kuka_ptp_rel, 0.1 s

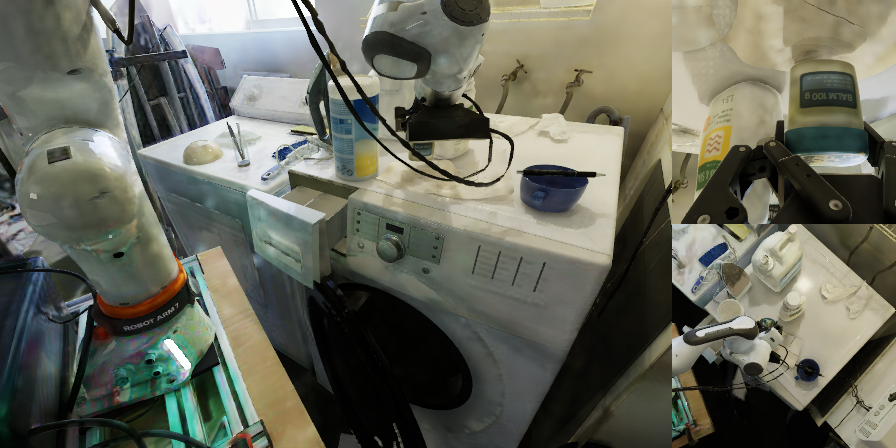R joints 2 7 -6 -125 63 138 -107, 621 62 82, 36 56 -75, -83 55 1, 63. Camera 89 -482 354, 38 73 -57, 86 -51 -8

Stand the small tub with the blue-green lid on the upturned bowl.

PTP_REL {A1 -0.45, A2 -2.58, A3 -0.65, A4 0.45, A5 -3.86, A6 -2.19, A7 3.69}
GRIP(22.3)
